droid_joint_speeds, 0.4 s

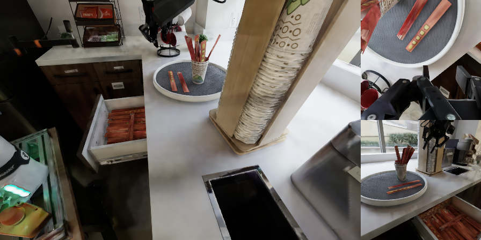R joints -23 -4 18 -117 31 127 -119, 606 31 252, 31 38 -87, -93 -6 -35, 39. Camera 282 -508 416, 46 57 -68, 79 -62 1

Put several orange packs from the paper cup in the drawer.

[-0.02, 0.34, -0.01, 0.52, -0.08, -0.18, 0.01, 0.54]
